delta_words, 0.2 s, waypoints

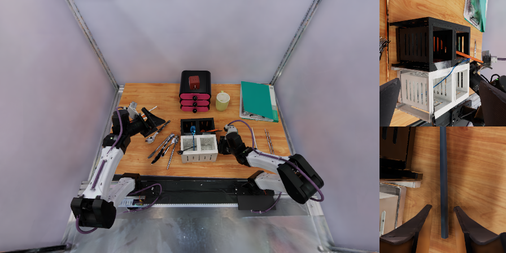R 160 921 414, -34 68 65, 94 27 20, 22. L -168 708 441, 59 43 69, 58 -81 0, 84. Camera 943, -2 86 52, 100 2 0

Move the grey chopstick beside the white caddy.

R right 1 down 3 near 2 tipnear 1 open 1 L right 0 tipaway 0
